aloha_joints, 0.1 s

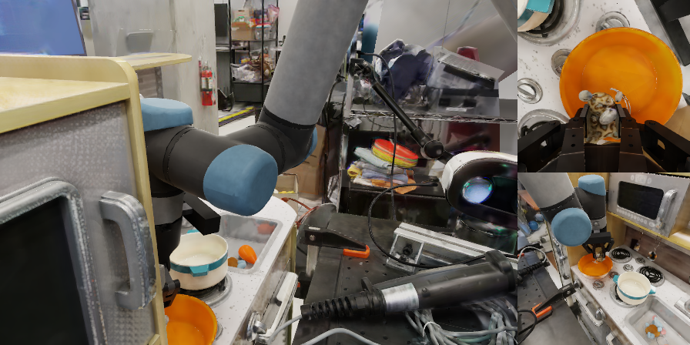R joints -192 -53 122 -167 -85 108, 546 46 99, 14 6 -99, -86 50 -9, 28. Camera 224 410 483, 35 -87 -36, -93 -37 0
[-3.347, -0.919, 2.131, -2.910, -1.479, 1.893, 0.33]

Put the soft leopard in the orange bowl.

[-3.349, -0.906, 2.125, -2.915, -1.480, 1.892, 0.00]
